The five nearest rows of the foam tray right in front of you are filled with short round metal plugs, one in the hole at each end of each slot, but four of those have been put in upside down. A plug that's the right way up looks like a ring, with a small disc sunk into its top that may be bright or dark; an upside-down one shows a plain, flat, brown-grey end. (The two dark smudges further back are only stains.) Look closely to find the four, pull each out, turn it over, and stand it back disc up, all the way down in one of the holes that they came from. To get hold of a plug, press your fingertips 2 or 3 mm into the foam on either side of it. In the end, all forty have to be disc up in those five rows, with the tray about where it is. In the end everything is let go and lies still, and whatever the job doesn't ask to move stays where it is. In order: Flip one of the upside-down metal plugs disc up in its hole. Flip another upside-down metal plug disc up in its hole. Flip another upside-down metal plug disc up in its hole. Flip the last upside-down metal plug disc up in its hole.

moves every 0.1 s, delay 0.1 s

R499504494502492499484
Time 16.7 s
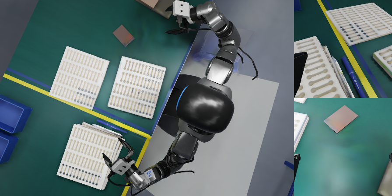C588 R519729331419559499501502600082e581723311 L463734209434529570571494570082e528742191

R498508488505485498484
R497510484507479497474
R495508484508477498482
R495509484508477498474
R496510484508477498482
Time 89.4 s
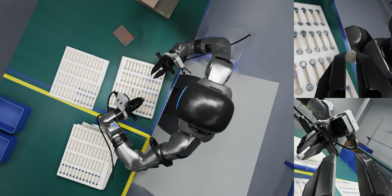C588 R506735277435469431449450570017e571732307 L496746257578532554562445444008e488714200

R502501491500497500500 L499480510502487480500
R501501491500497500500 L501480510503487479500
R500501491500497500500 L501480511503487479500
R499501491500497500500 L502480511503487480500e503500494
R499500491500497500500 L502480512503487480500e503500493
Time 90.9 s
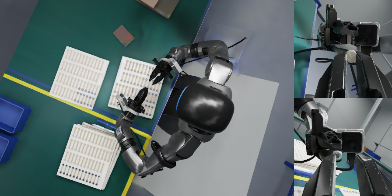C588 R504735271440468426445449567017e569734305 L500737267552489585534412467008e493719194

L498492501503500500500
L499493500
L499496500
L500496500
L500497500
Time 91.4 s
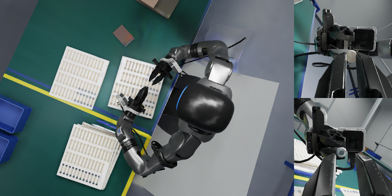C588 R504735271441468426445450566017e569734305 L500735268552488585535413466008e495721194

L500497500
L500498500
hold
hold
R498500497
R497500495
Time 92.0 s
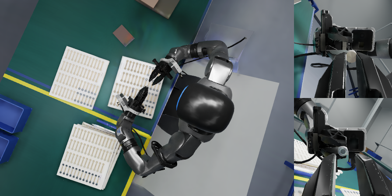C588 R504735270441468426445450566017e569734305 L500735268552487584534413465008e495721194

R496500493
R497499496
R495499496
R494499496
R495500497
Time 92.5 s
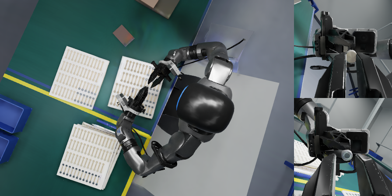C588 R502735268441468426444450566017e568735304 L500735268552487584534413465008e495721194

R497500498
R497500499
R498500499
hold
hold
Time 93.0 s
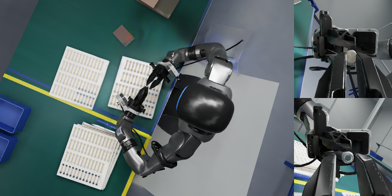C588 R501735267441468426444450566017e567736303 L500735268552487584534413465008e495721194

hold
hold
R499499501
R499498502
R499498502
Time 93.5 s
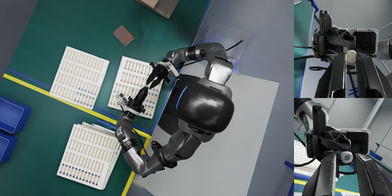C588 R501735267441468426445450566017e567736304 L500735268552487584534413465008e495721194

R499499502
hold
hold
hold
R500500501500500500489
R500500501500500500489
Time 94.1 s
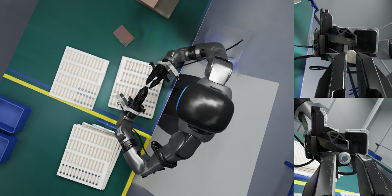C588 R501734267441468426445450566012e567736304 L500735268552487584534413465008e495721194

R500500500500499500494
hold
hold
hold
L501500499500500500510
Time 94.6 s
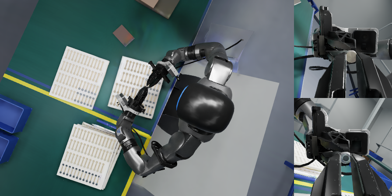C588 R501734267442468426444450566008e567735304 L500735268552486584535413465008e495721194

L501500499500500500510
L500500499500500500507
hold
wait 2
R503504498507497496500 L491501491498497501500
R505509497514494493500 L483501483496494501500
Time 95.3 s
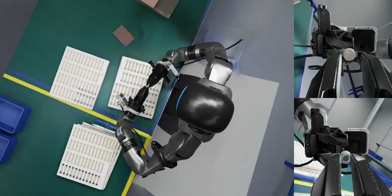C588 R501734268441469425444449565008e567734305 L500735267552487584535413465017e495720192

R504512492519492491500 L479500476495492502500
R500514487519491490500 L479498476496492501500
R497514485520491490500 L480498475497492502500e509493485
R497515485520491489500 L480499475497492502500e510495487
R497515485521492489500 L479499474496492503500
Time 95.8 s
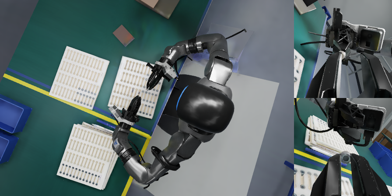C588 R501740264449501414429443541008e565729311 L491735256541493591540411476017e497715186

R497515486521492489500 L478498473495492504500
R496516487521492490500 L480500473495492503500
R496517488520492490500 L480501472495492503500
R496517489520492489500 L480501472495492503500
R497517489521493489500 L479501472495492503500
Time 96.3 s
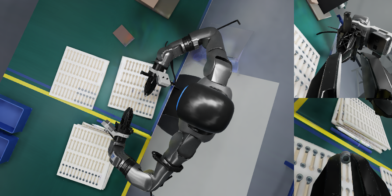C588 R499746258463534414417446514008e557725315 L482734244530501595546412487017e500711182

R497517489521493489500e473500496 L480502471495492503500e506497495
R497518490521493489500e471501493 L480502471495492503500e505498495
R495518492521493489500 L479501470494491503500
R495518494521493490500 L479499471494491503500
R496519494521493490500 L486501479496494502500
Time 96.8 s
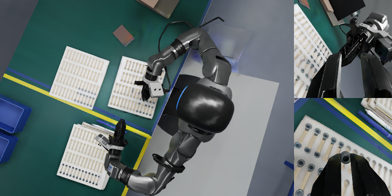C588 R497752253481563424409459489008e544724313 L474734233519508598550413497017e502709180

R496520495522493489500 L493502489497497501500
R496521496522493489500 L498503496
R496521497522494490500 L499502498
R496521500521494490500 L499502498
R495519501520495491500 L499502497
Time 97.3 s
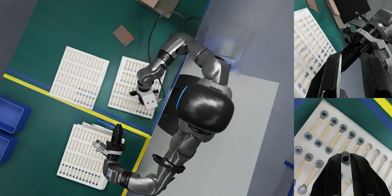C588 R496760249502584446408481467008e530721306 L472734231517509598550413499017e502708179

R495513502514497494500 L499502498
R496511503512498495500 L499502498
R496508502511497496500
R495507500511497497500
R495507502510497497500
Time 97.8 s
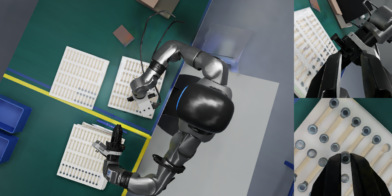C588 R496765249514592463409497459008e523718299 L472735230517511598551414501017e502708179

R495505502507499498500
R495504501504499500500
R496504500
R496502500
R496500499
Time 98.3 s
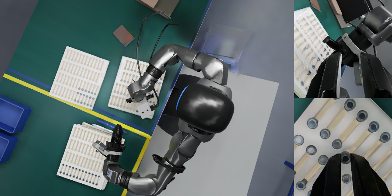C588 R496768250517594469410502457008e520718296 L472735230517511598550414501017e502708179

R496499499
R496498499
R496498498
R496498498
R496498499
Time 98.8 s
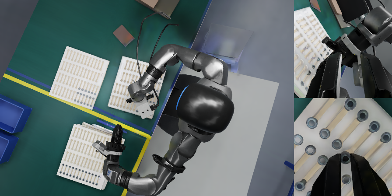C588 R496768250517594469410502457008e520718296 L472735230517511598550414501017e502708179

R497498499
R498498500
hold
hold
hold
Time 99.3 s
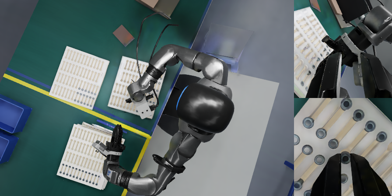C588 R495768250516594469409501457008e520718295 L472735230517511598550414501017e502708179

R500502499
R500504499
R500506500
R501507501
R502506501
R502504500
R502503500
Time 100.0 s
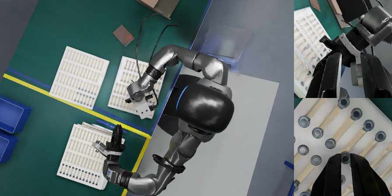C588 R495769250515594469410500457008e520718295 L472735230517511598550414501017e502708179

R502503500
R502503501
R502502501
R502502501
R501501500
hold
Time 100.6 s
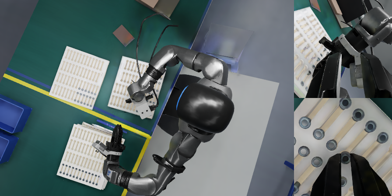C588 R495770250516594469410501457008e521718295 L472735230517511598550414501017e502708179

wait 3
R500501500
hold
R500502500
hold
hold
R500502500
R500502500
R500502500
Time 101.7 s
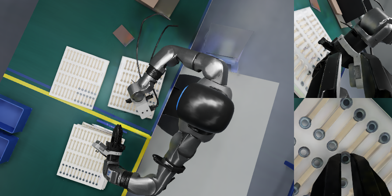C588 R495771250516594469410501457008e521719295 L472735230517511598550414501017e502708179

R500502500
hold
R500502500
hold
hold
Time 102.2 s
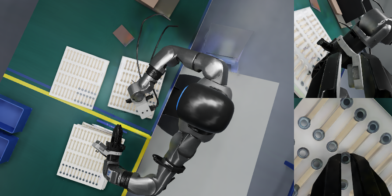C588 R495771250516594469410501457008e521719295 L472735230517511598550414501017e502708179

hold
hold
R500501500500500500510
R500501500500500500510
R500501500500500500507
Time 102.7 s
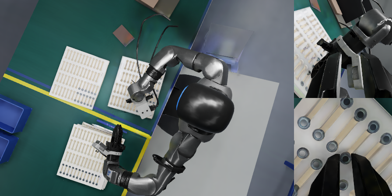C588 R496771250517594470410502457015e521719295 L472735230517511598550414501017e502708179

hold
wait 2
R498495499
R498490499
R499479500499493501500
R499469502499484500500
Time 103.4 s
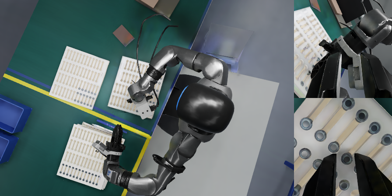C588 R495769250516594470410501456017e520717295 L472735230517511598550414501017e502708179

R500463504499478499500
R502463504499476499500
R502464508499476499500e490469504
R502464509499476499500e491467504
R503466512499476498500
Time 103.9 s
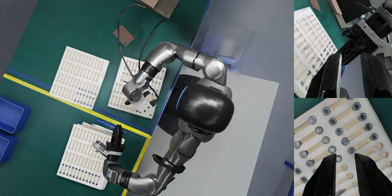C588 R494754253523595477430500428017e517707296 L472735230517511598550414501017e502708179

R504468511499476497500
R502467514499477499500
R500464514499477500500e496461498
R502476510499485499500
R503490505499493497500
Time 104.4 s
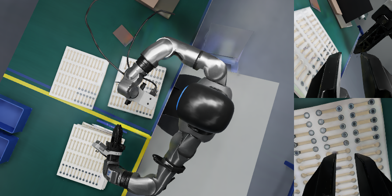C588 R495741258530595488459501409017e515697296 L472735230517511598550414501017e502708179

R502498501498499498500
R499497501
R500497500
R499497500
R499497500
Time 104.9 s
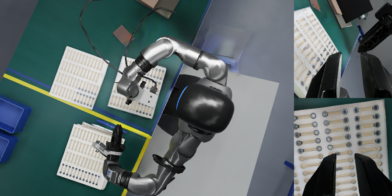C588 R496741258532594487460501408017e514694296 L472735230517511598550414501017e502708179

R499498500
R499498500
hold
hold
hold
hold
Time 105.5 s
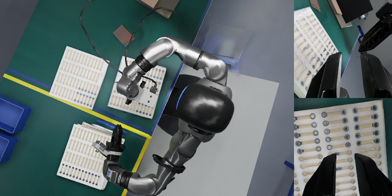C588 R496741258532594486460500409017e514694296 L472735230517511598550414501017e502708179

hold
hold
hold
hold
hold
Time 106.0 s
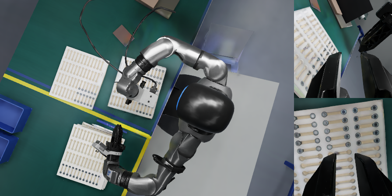C588 R496741258532594486460500408017e514694296 L472735230517511598550414501017e502708179

hold
hold
hold
hold
hold
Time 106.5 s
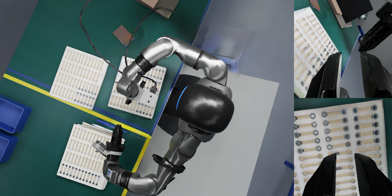C588 R496741258532594486460500408017e514694296 L472735230517511598550414501017e502708179

done
